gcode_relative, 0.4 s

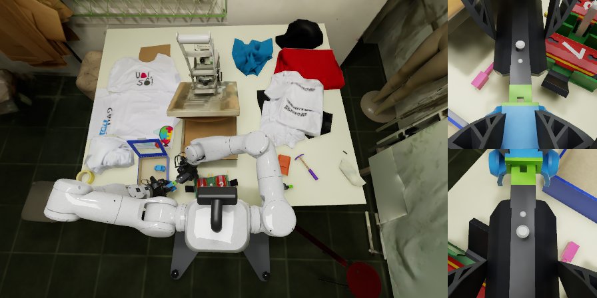R 241 196 119, -29 35 -89, 78 62 -1, 58. L 175 281 133, 35 -45 -82, -79 -61 0, 30. Camera -15 -31 1343, 32 2 -95, 2 -100 -1

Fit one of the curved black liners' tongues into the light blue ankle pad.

T1 G91 G1 X-3.5 Y4.2 Z-0.1 A0.0 B0.0 C0.0 S47.1
T2 G91 G1 X0.0 Y0.0 Z0.0 A0.0 B0.0 C0.0 S0.0
